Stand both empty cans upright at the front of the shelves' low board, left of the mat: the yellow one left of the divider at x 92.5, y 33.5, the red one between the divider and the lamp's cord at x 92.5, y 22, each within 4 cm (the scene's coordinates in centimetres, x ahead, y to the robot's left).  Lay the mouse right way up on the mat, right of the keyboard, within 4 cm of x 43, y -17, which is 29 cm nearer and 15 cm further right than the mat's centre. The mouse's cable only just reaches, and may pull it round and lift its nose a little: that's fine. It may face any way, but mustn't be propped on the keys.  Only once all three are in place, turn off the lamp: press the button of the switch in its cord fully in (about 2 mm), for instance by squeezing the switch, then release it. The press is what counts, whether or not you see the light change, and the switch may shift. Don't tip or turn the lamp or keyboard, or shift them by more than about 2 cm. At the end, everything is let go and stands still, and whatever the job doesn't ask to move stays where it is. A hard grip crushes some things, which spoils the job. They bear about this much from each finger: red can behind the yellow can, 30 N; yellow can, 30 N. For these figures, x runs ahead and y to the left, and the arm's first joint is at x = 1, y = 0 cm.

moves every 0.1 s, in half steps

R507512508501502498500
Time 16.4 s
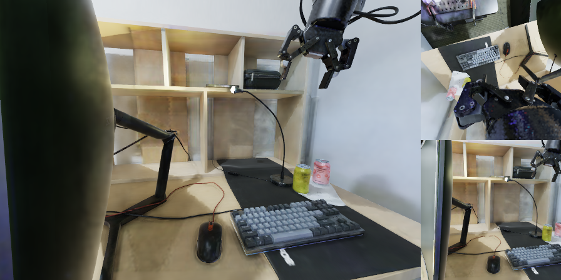C509 R553484340477597513403476509090e600416216

R514522519504502497500
R532552545507508495500
R550578570512512491500
R567602588517516486500
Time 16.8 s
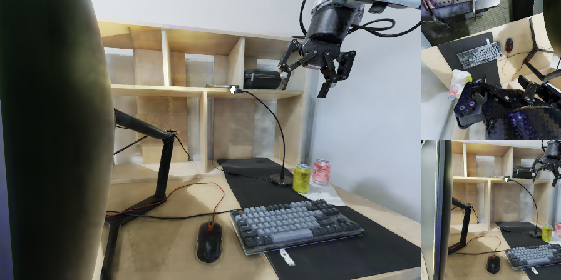C509 R556491346480596517403478512090e599415219

R574614597519518483500
R575618599522522480500
R573616598523524479500
R570612596527528476500
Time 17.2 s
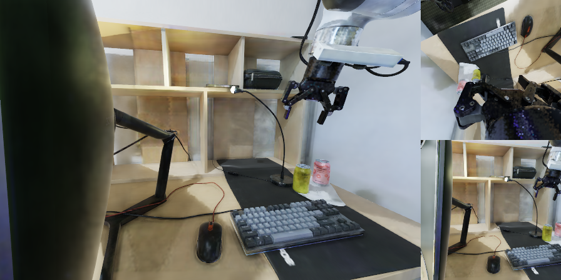C509 R568508360491595529403485520090e596414229

R568610595530532475500
R559598588532532476500
R548586577530530480500
R537570564528526483500
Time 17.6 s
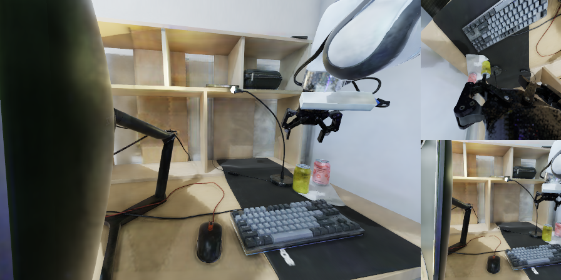C509 R578523372510590543406495533090e593414243

R530556556524524486500
R525544553523522488500
R523536557525522489500
R525538562527524488500
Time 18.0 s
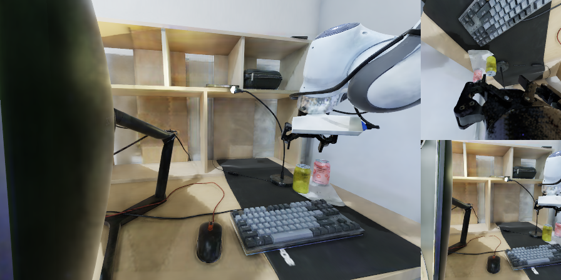C509 R582532377523583551410498543090e594415253

R530544565529528484500
R536552571532532479500
R537554578534536476500
R530552577533534477500
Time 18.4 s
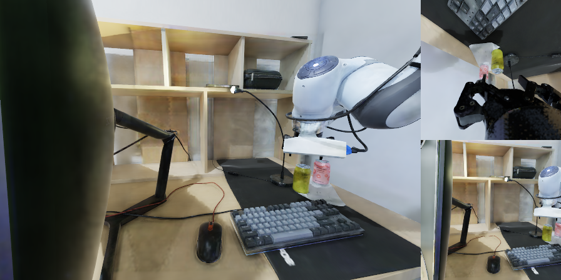C509 R589540383540571557418501557090e596419265

R522550574532530479500
R513538562527522485500
R508526551520516488500
R505512537513508493500
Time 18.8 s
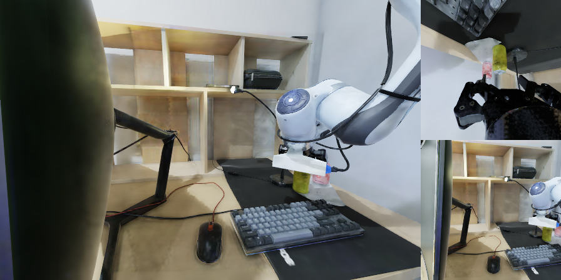C509 R592547389552562559425500566090e596424276

R502498529509504496500
R502490522506502497500
R502488517506500497500
R502488513505500496500
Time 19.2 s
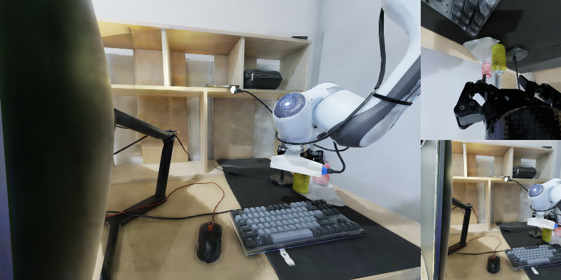C509 R592547391552561559425499567090e596425278

R502490513505500496500
R501492510
R501496507
hold
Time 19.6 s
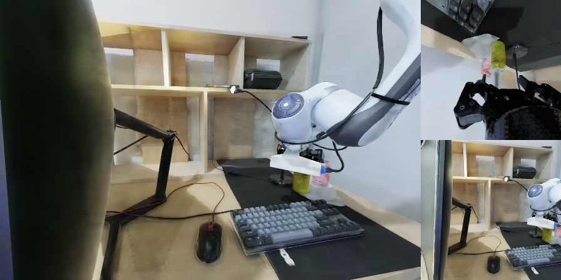C509 R592546392554559561425499567090e596426279

hold
hold
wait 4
R504508505
R510518510
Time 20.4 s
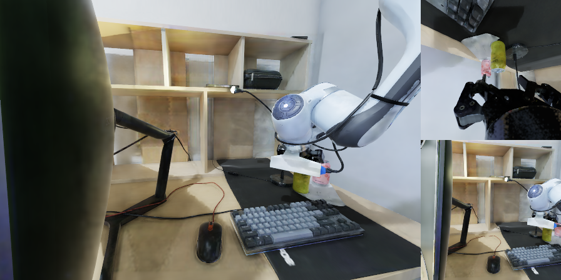C509 R592546393554559561425499567090e596426280

R522540526
R534560537
R540572548
R541576553
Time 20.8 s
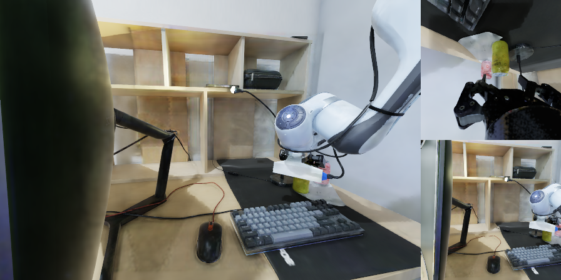C509 R598553397554558561425500567090e598430285

R536566550
R529554546
R520536534
R511524525
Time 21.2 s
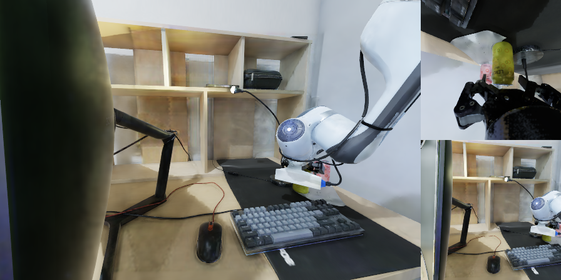C509 R602561403555557560426501567090e599436292

R506512515
R501506507
R500502504
hold
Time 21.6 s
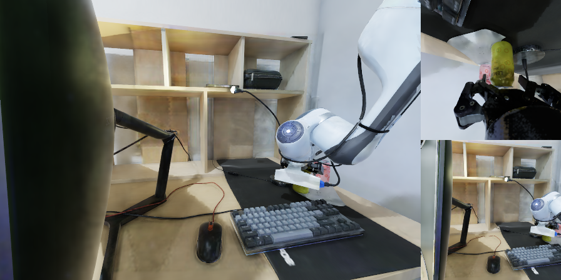C509 R603561404555557561426500567090e600437293

R500502500500500504472
R500502500499500506472
R500502500497498505474
R498504499498498503485
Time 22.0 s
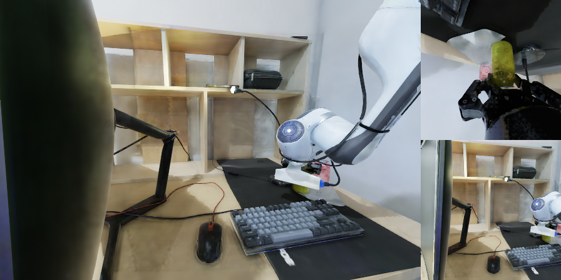C509 R603561404555558561426500567063e600437293

R498502499498498503495
R497502498
R495490497
R496480495
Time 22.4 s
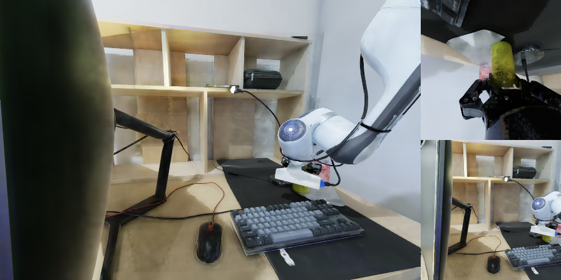C509 R603562404553559561426498567061e601437293

R493454492
R492430489
R496424486
R499428481
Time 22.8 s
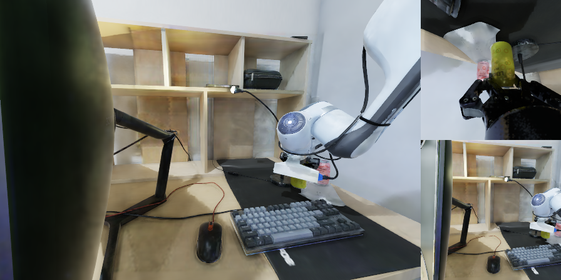C509 R601555406552559562425497566061e601435291

R503450474
R505472471
R507486472
R507492474495504497500
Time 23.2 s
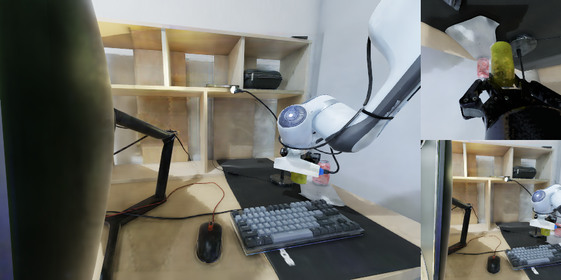C509 R601551406552558562425497566061e600433288

R506492476
R506492478
R505490482
R505490487
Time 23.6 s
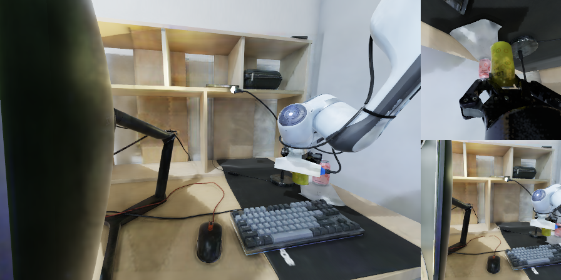C509 R601551403553559560425499567061e600432287

R502492492
R502494497
hold
hold
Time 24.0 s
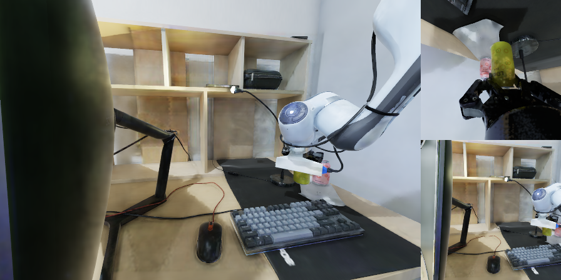C509 R601550402553559560426499567061e600431286

hold
hold
hold
R498502503
R498504503
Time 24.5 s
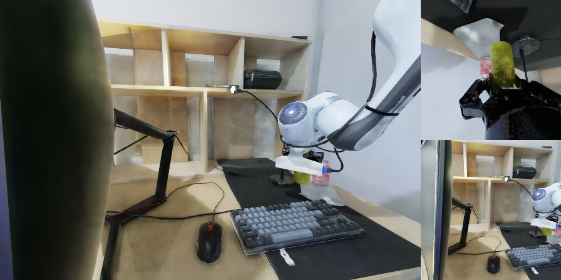C509 R602550402554559560426500567061e599431286

R498504503
R498504503
R499504502
R501504503
R501504503
R484504500502496501500
R469504499502494501500
R425502495502486501500
R390500489502478501500
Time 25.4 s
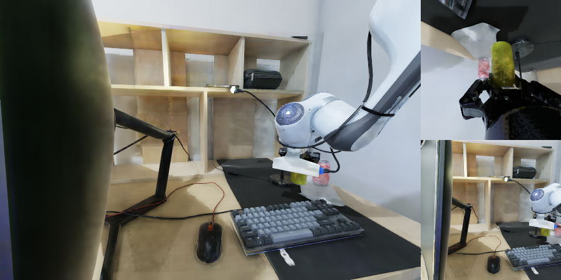C509 R598550402553559561424500565061e599431286

R359498485502472501500
R347498483503470499500
R345496486503468499500
R346494492504466497500
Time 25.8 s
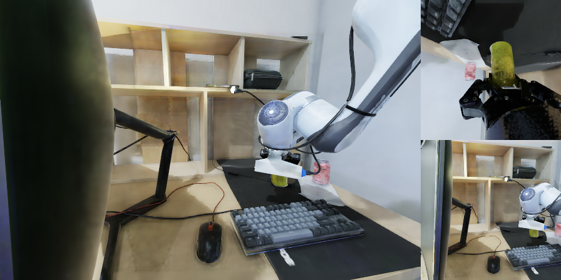C509 R575551400543560567416499555061e593431286

R348496504505464498500
R350500514505462498500
R348502530505462498500
R344506541505460498500
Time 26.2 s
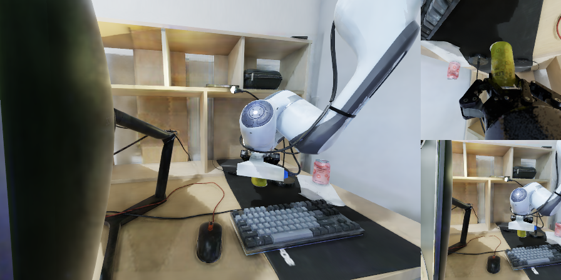C509 R549550399530558576407499537061e587433287

R341508551504458500500
R339512559504456500500
R337514562503454502500
R336516564502454501500
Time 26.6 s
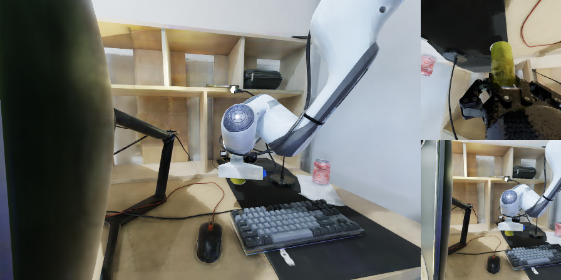C509 R527550404515556582402500519061e582439292

R334516563502454501500
R333516565503454502500
R332516566503454502500
R333516569503454502500
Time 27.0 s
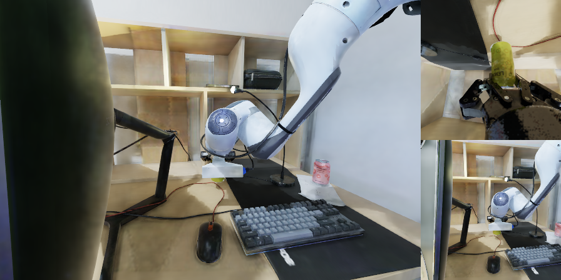C509 R504551411499554584400500498061e577448299

R345516580505456503500
R355516591509458505500
R384518600511466504500
R411520606513474505500
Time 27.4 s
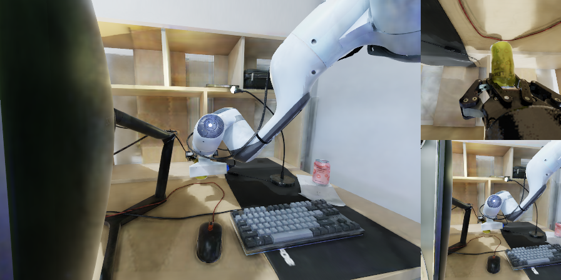C509 R485552421485551585402500482061e571462305

R435520603513480505500
R450518602515484506500
R460514592513486505500
R467508583511488504500
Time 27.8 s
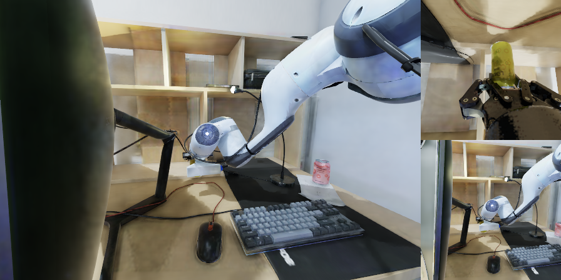C509 R479555433480547586402500478061e568477309

R472504571508490502500
R475502561505492503500
R477500554503492504500
R480498548503494504500
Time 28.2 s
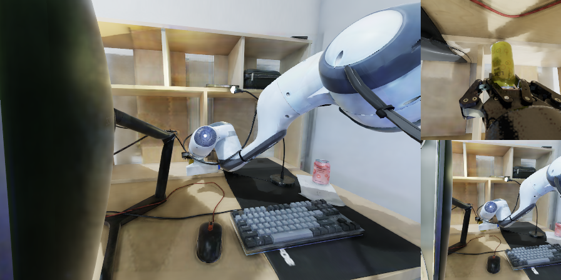C509 R477556439479545587403501476061e565488310

R484498544503494504500
R489500540504494505500
R493504533504494505500
R497508526504496505500
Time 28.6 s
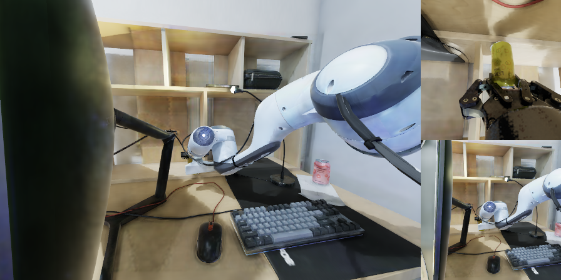C509 R474557443479546586403501475061e562499309

R501506519504496505500
R501502514504496505500
R501498510504496505500
R501494510503496504500
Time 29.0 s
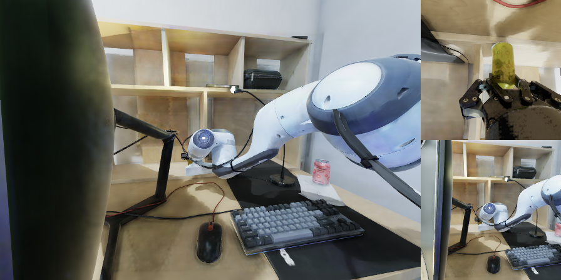C509 R474559444479545587403501476061e561504308

R501492507503496504500
R501492507503496504500
R501492507503494504518
R502492505503496504518
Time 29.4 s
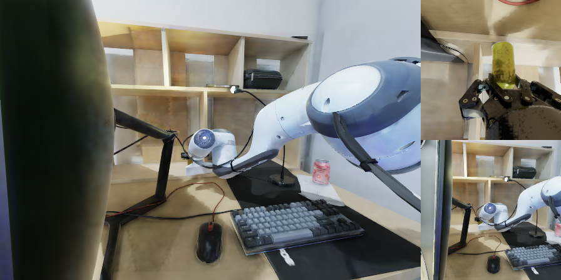C509 R474558445477544587403500475068e561505308

R502496505502498501515
R503498504500498500505
hold
hold
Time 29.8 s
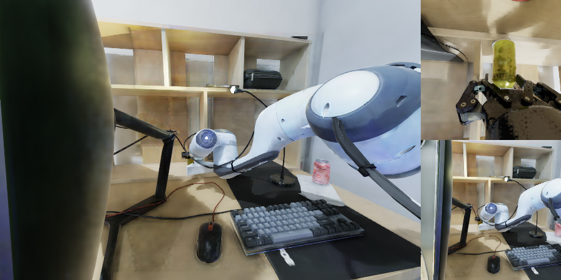C509 R475557446476544587404500474079e561506307

hold
hold
hold
hold
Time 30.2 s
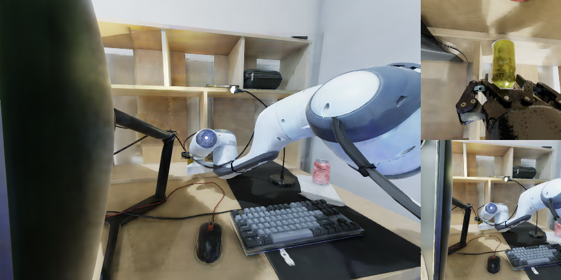C509 R474557445476544587404499473079e561506307

hold
R501500498
R502498497
R503492495
R504486493
R505482487
R509478484
R514476478
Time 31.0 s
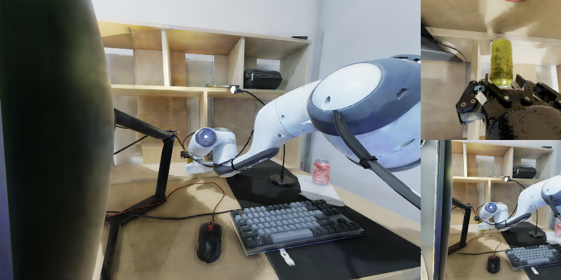C509 R473556444475544586404498473079e561503308

R519476474
R525478468
R530478462
R536476452
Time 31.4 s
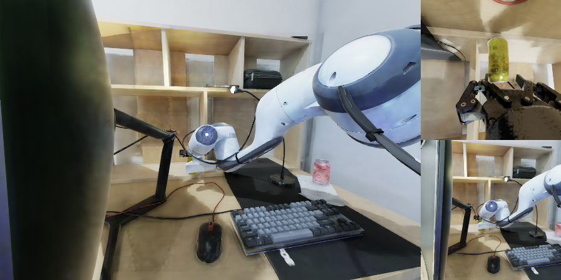C509 R472554441473544586404497471079e564493309

R542474441500506496500
R555472430500508496500
R569470422500510496500
R602470417497516496511
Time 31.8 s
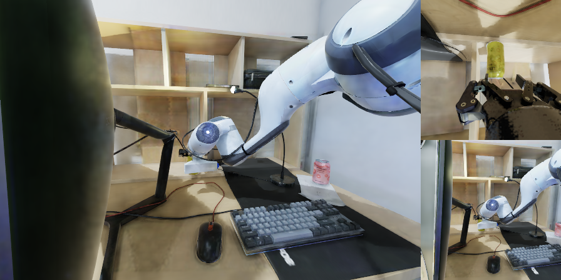C509 R474551433474545586404496472080e567479309

R633470414496522495511
R667472415491530495509
R689474416490534494500
R704474415490538494500
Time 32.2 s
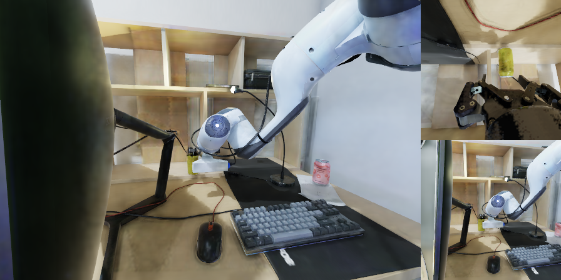C509 R490550425483549585402495482090e574461306

R707476412489540496500
R707476409489542496500
R704476410489542496500
R702474409489542496500
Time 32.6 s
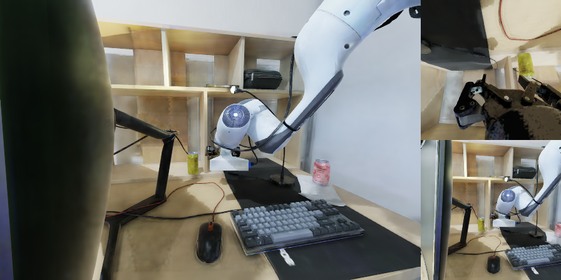C509 R514549416497557582400495499090e581446299

R699472410490542497500
R700472413490542497500
R699472414490542497500
R699474423492542498500
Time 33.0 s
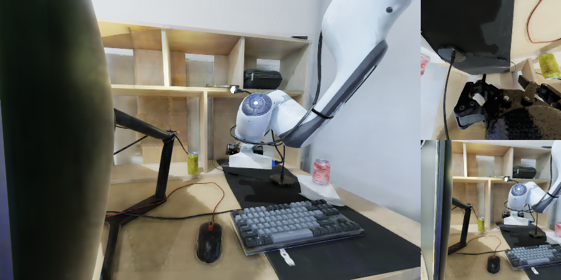C509 R538547408511563577402496517090e587436291

R698476430492540498500
R696480440494538499500
R694484448494538499500
R691488462494536499500
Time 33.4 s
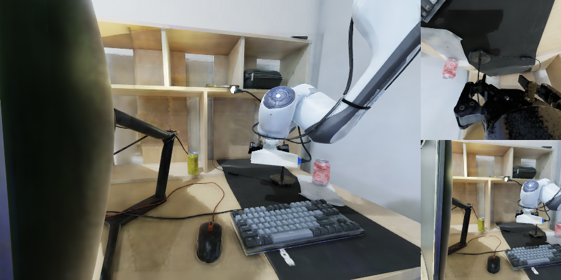C509 R564546404525566571406498535090e593430284

R685490473494534499500
R681492487496530500500
R677496499497528501500
R674498508497526501500
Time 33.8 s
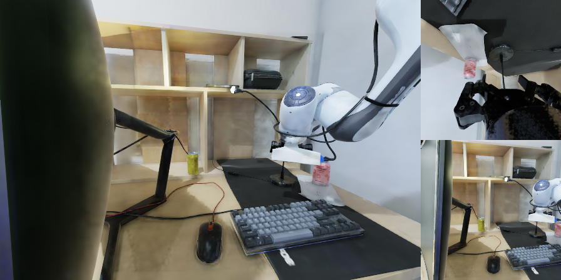C509 R589546405536567565413499549090e598428283

R669500517497526501500
R665502528499526502500
R661508535499526502500
R647514536499524502500
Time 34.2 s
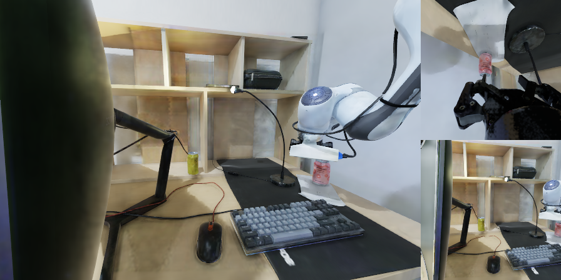C509 R614545409544567560420499560090e603430284

R636518535497520501500
R602516527499516502500
R576514520499512502500
R544510511499506502500
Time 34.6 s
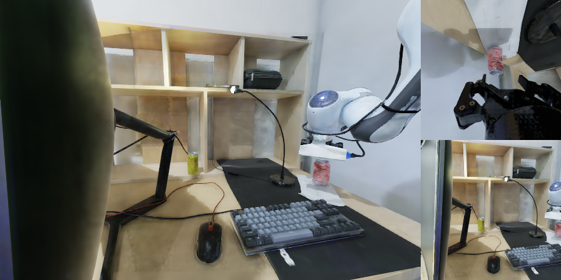C509 R627547413548568556425499566090e607433288

R526506503
R517504498
R516502495
R517502494
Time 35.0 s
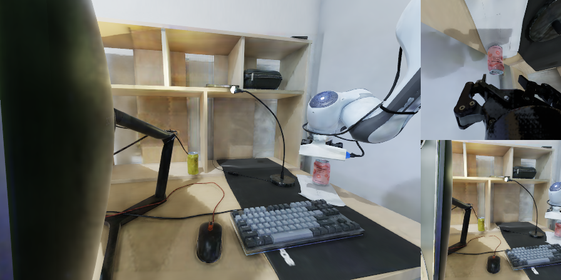C509 R629547414548568556425499566090e608434289

R516504493
R516504493
R511502492
R506502494
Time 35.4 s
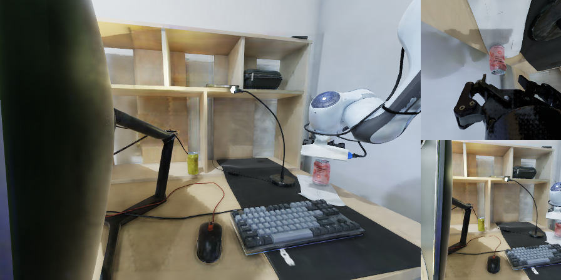C509 R630547414548568555425499567090e608434289

R500500496
R497500496
R497500496
R497500496
R497500496
R497500496
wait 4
R504508505
R510518510
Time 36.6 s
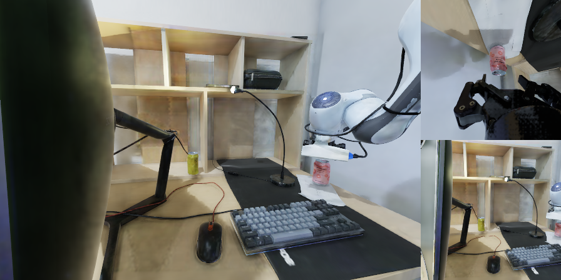C509 R631548413548568555425499567090e608434289

R523542524
R538564539
R547576556
R551582568
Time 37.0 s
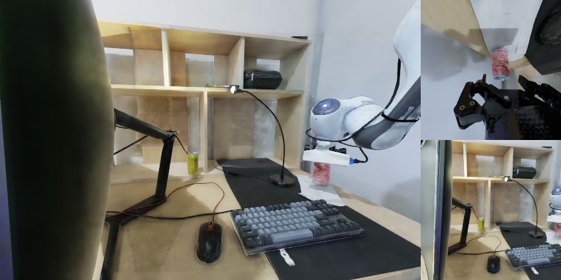C509 R634555415549569553426501567090e610439293

R546572569
R541558566506500501500
R530538556506500501500
R524524548506500501500
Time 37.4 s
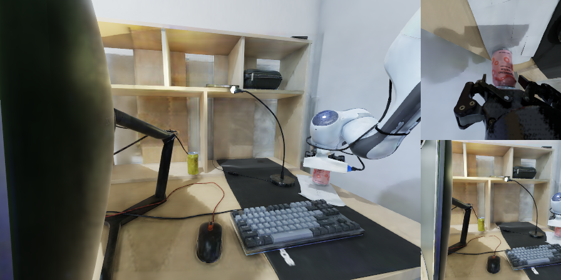C509 R639563421549570553426501567090e612446300

R516512537506498501500
R512506527
R511504522
R510504519
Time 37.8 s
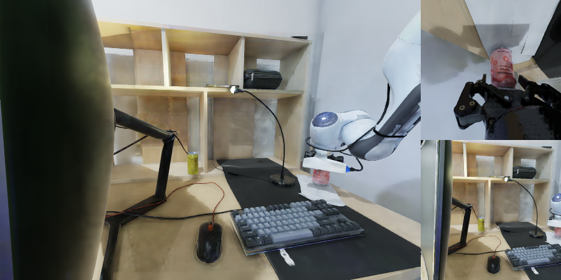C509 R640564423548569553426500567090e613448301

R509504517504498497472
R509504517504498497472
R508504514503500499474
R506504510502500501485
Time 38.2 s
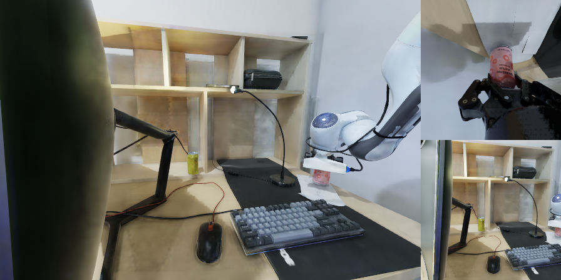C509 R641564424548569554425500567063e613449301

R503502506502500501495
hold
R498490499
R496480495
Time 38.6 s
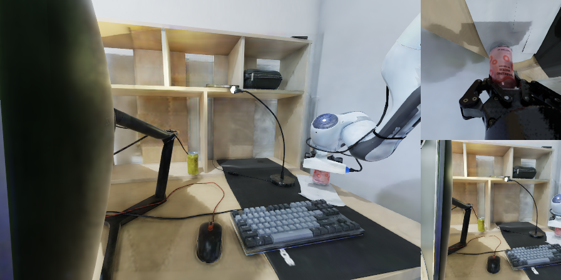C509 R641564425548568555425499566061e613450302

R493454492
R491430488
R490424485
R489428478
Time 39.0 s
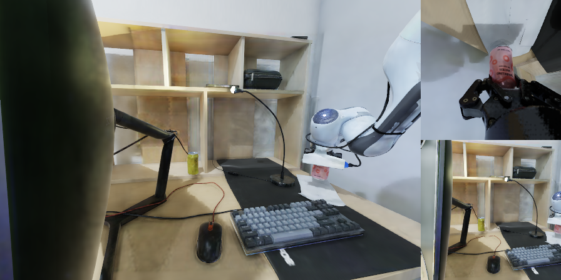C509 R641558427548567557425497566061e613448301

R489452471
R491472467494502499500
R491486467493502501500
R493492468493502501500
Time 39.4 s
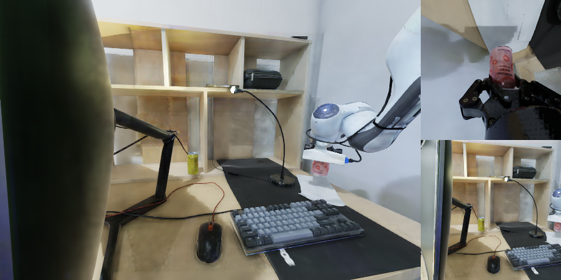C509 R641554427548567557425497566061e613446299

R493490471493502501500
R493490471494502499500
R495488476
R497490480
